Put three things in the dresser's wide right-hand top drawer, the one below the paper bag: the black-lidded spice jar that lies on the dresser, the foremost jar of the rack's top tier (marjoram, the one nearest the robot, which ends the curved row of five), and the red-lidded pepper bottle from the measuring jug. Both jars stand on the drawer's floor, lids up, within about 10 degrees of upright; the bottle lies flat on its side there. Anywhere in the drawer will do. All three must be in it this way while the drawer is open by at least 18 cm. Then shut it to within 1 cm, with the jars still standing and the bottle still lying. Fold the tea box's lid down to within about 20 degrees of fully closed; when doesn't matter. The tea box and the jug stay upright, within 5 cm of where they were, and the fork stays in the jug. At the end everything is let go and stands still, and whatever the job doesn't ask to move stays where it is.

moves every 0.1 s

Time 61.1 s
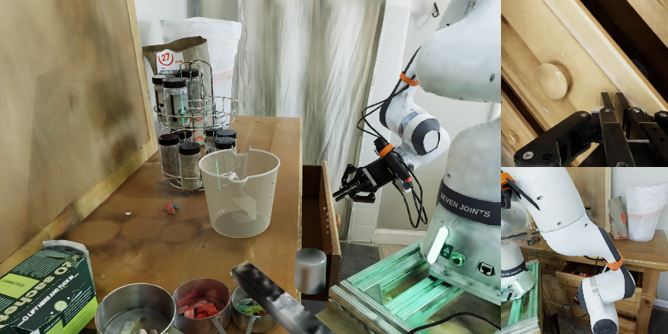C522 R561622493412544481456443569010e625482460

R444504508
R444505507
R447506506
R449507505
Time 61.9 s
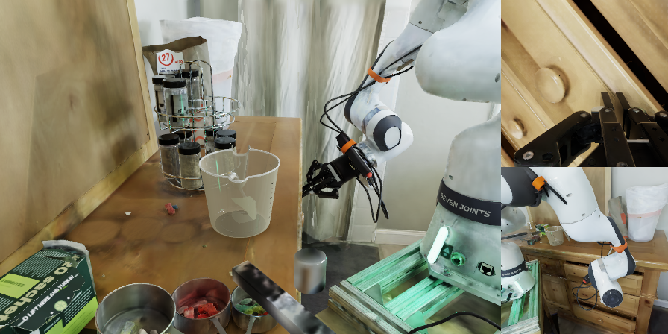C522 R538621495413545481456443569010e616483464

R475511504
R475511504
R486511503
R497511501
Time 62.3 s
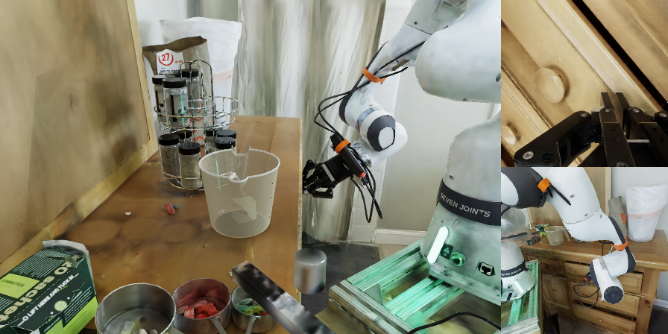C522 R534621496413545481456443569010e615483464

R499511500
R499511500
R499511500
R499511500
R499511500
R499510501
R498508501
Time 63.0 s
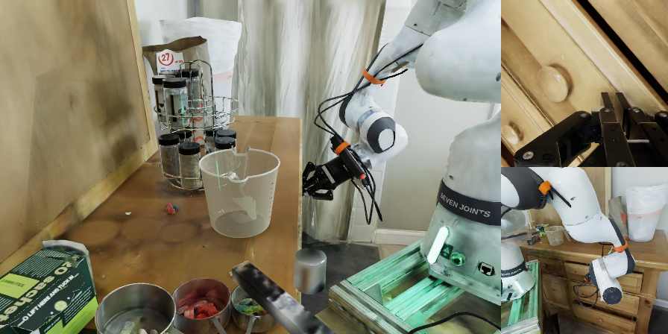C522 R534622495413545482457444571010e615484465

R498506502
R498503502
R497502502
R497502501
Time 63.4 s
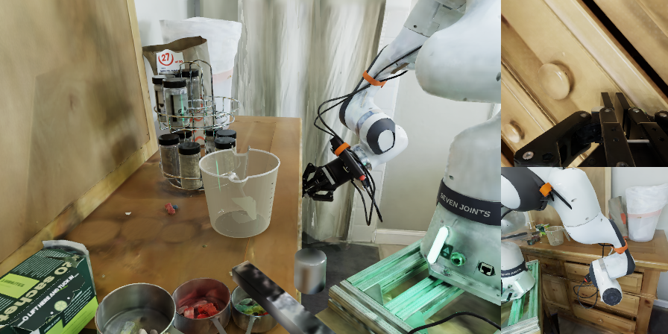C522 R535623496413546483457444571010e615485465

R497501501
R497500500
R497499500
R497499500
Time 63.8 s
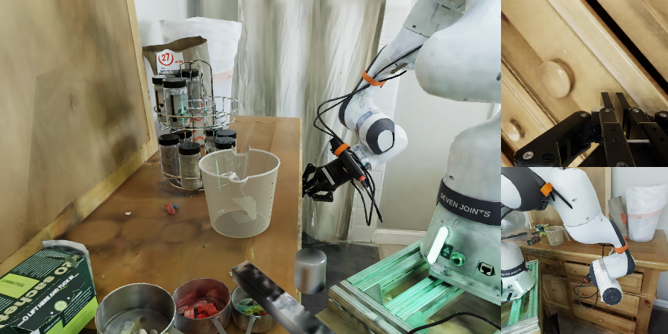C522 R535624496413546483456444571010e614485465

R497499500
R497499500
R497499500
R497499500
R506497498
R516495497
R532488495500499501540
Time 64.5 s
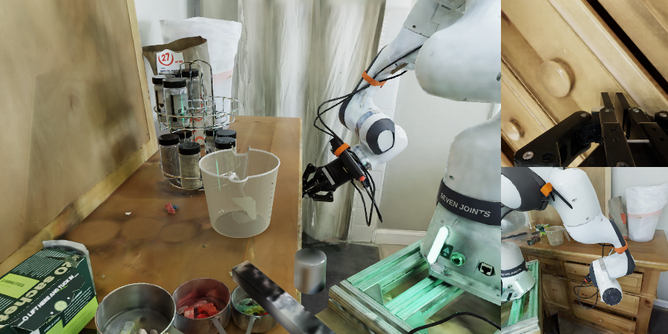C522 R535624496413546483456444570011e615484465

R549481493500499501540
R559469493500499501540
R564459492500499501540
R556457489499498500539
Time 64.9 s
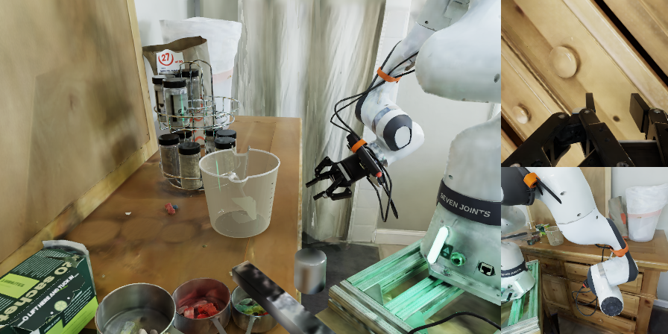C522 R548620499412545485458442570045e618481462

R546459486498498500529
R531470483497497499520
R519479482497497499510
R512486481496497499500
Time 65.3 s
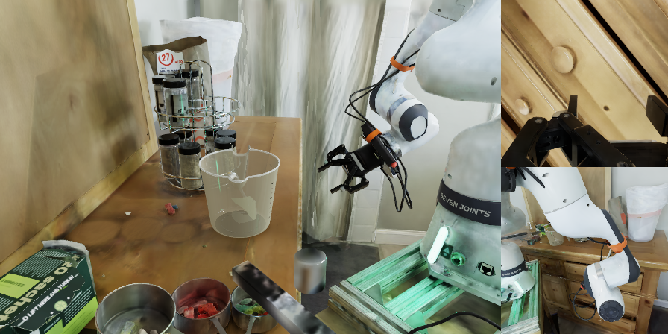C522 R555614500412545486458441569070e621476458

R510489481496498499500
R510490483496498499500
R510490484496498499500
R510490487497498499500
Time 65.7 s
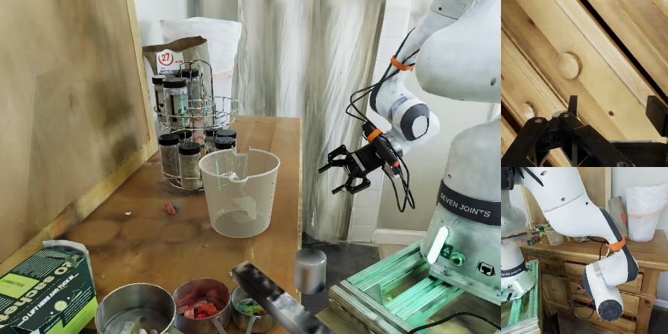C522 R556613497413545483457443570070e621474458

R509491492
R506494496
R502498499
hold
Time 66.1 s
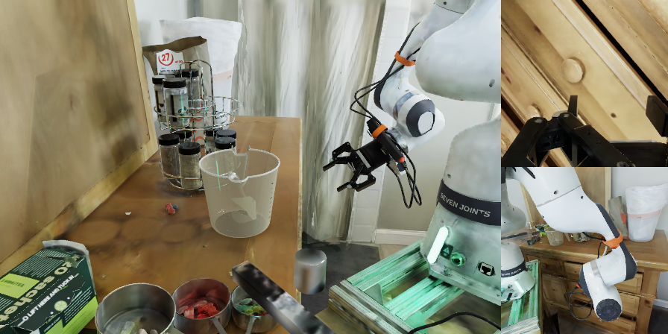C522 R558610495413546482456444570070e621472456

R498502500
R498503501
R498503501
R498503502
R498503502
R498503502
R498503502
R499503502
R500503502
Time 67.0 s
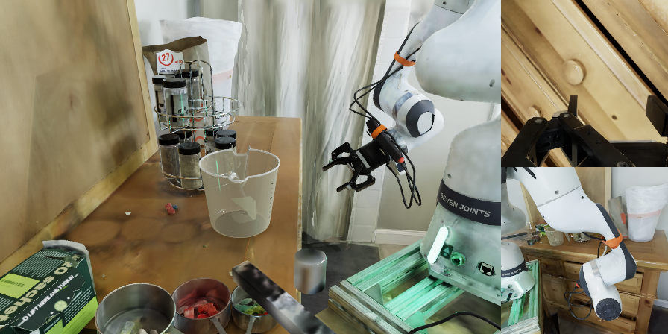C522 R558610494413546482456444570070e621472456

R500502503
R500502503
R500501503
hold
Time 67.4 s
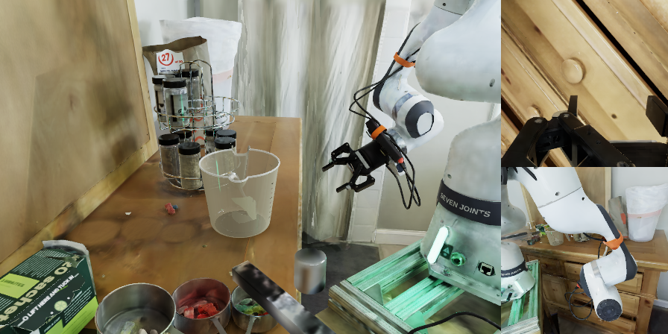C522 R558611495413546482456444570070e621473456

hold
hold
hold
hold
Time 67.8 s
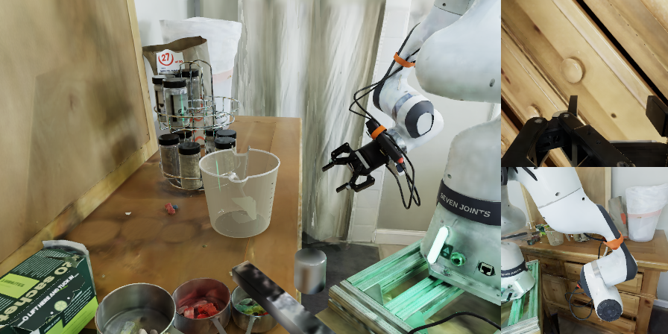C522 R558611495413546482456444570070e621473456

hold
hold
hold
hold
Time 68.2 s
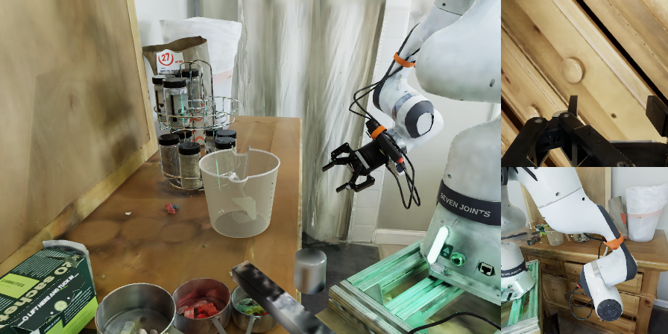C522 R557611495413546482456444570070e621473456

hold
hold
hold
hold
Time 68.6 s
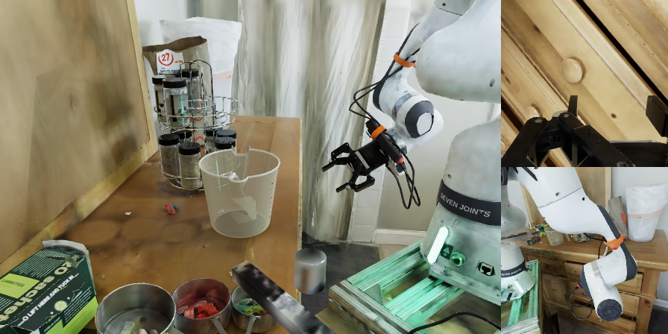C522 R557611495413546482456444570070e621473456

done
